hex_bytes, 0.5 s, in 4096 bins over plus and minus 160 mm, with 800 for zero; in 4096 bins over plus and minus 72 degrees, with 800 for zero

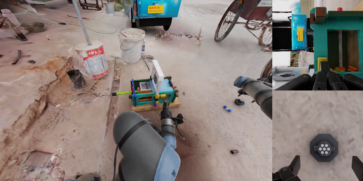R 893 662 474, 20 96 18, 69 -1 -72, 85. L 202 584 421, 15 5 99, 0 100 -5, 0. Camera 750, -2 75 66, 100 3 0

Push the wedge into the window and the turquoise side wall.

80080080080080080005B8107FC854800800800FFF
